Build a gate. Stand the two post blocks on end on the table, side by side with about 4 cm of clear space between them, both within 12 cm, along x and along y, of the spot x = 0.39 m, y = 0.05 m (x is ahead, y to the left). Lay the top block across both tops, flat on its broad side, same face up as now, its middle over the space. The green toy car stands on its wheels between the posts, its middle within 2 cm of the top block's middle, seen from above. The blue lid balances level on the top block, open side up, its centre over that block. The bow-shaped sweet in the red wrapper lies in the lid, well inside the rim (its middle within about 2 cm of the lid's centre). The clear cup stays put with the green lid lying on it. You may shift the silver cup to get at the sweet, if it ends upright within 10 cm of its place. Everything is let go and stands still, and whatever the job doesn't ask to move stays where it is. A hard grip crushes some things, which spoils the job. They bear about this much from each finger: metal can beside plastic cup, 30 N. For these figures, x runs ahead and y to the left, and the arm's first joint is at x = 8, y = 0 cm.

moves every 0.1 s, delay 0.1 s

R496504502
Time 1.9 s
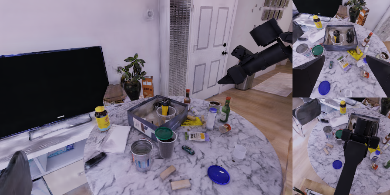C525 R576550392446563557571498570087

R486517507497500499500
R474535514494502497500
R463553516491502496500
R457570515490503495500
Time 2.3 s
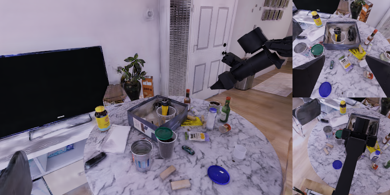C525 R569560395449567554572500569086

R454582510490503494500
R457591502490504493500
R465596494491504492500
R473595487492504493500
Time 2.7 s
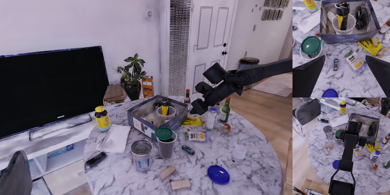C525 R552593397458578545575503566086

R482587483493503493500
R490574482495503494500
R496556484497502495500
R500534490498502497500
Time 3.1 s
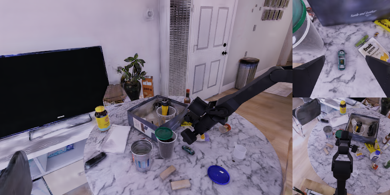C525 R547626390467586540578500563086

R500513496
hold
hold
hold
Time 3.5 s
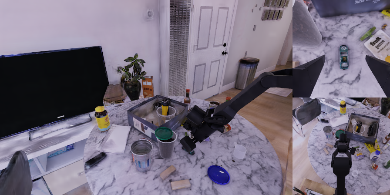C525 R547632388469587539579500562086

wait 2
R499505500500500500460
R498509501500500500460
R498511501500500500471
R499511502500500500492
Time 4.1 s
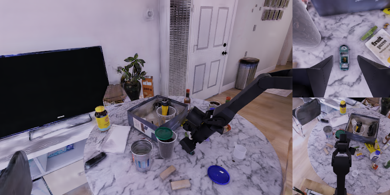C525 R546634388469587539579500562041

R499511502501500500510
R499512501
R499512499
R500511500
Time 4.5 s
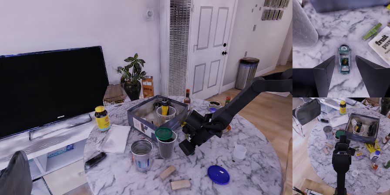C525 R546638389469586540579499561042

R500507500
R500506500
R500506499
R500505500
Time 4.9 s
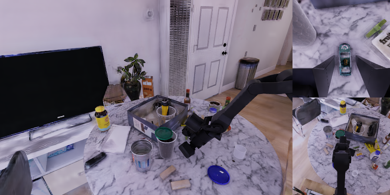C525 R546642389469586540579499561042

R500503500
R501501500500500500476
R500500499500500500476
R500501499500500500489
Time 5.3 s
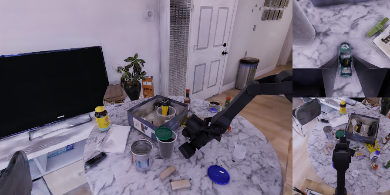C525 R546643389469586540579499562030

hold
hold
hold
R500495500500500500506
R500490500
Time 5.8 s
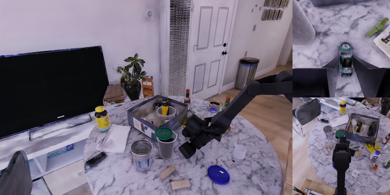C525 R546642389469586540579499562023

R500482500
R500476500
R500484500
R499494500
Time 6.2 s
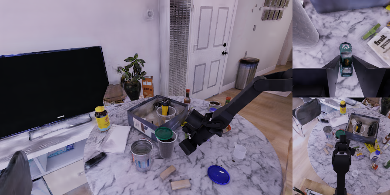C525 R546637389470587540579499562023

hold
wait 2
R505502492500497500500
R514507476500490500500
R517508470500488500500
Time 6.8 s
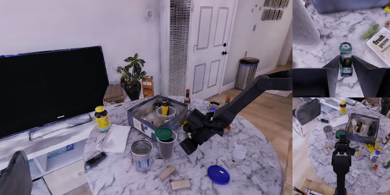C525 R548636387469586539577499563023

R509504482500493500500
R503500496
hold
hold
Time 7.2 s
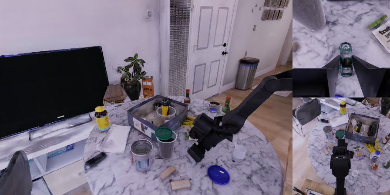C525 R551637380465586536571499570023

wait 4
R500504500
R500508500
R499510500
R500511500
R500509500
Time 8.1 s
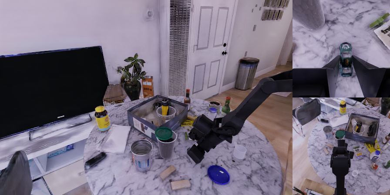C525 R551640381465586536571500570023

R501508500
R501506500
R501504499
R501502499500500500518
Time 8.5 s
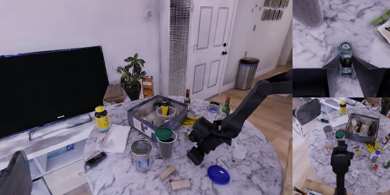C525 R551642381465586536571500570023

R500501500500500500518
R500501500499499500511
hold
hold
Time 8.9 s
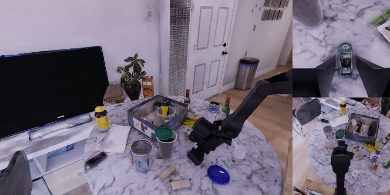C525 R551642381465586536571500570039

hold
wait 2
R500493500
R500487499
R500476500
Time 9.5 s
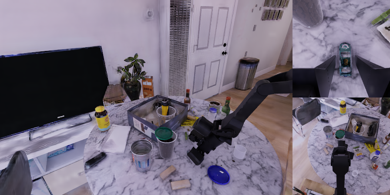C525 R551642381465586536571500570040

R500469499
R496463494498495505500
R493461487495489509500
R496477490496491507500
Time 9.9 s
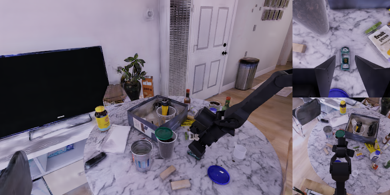C525 R550629379460586533568504573040

R499492496498497502500
hold
hold
R496501497501496501500
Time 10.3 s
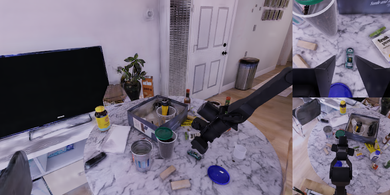C525 R549625377455585528564509576040

R486507486502488503500
R476513471504478504500
R469517457506469506500
R468518449507465508500
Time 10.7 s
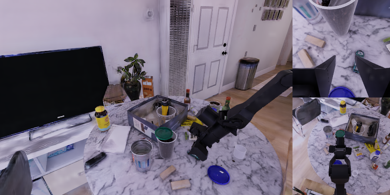C525 R543628370446582520546509588040

R472517445508464509500
R478514447508466510500
R487511455507473508500
R493506471504483505500
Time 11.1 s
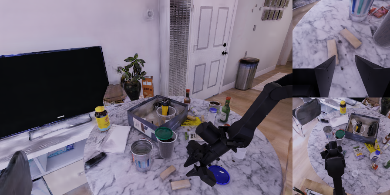C525 R532634349431573498499502600040

R497502488502493502500
R500501498
hold
hold
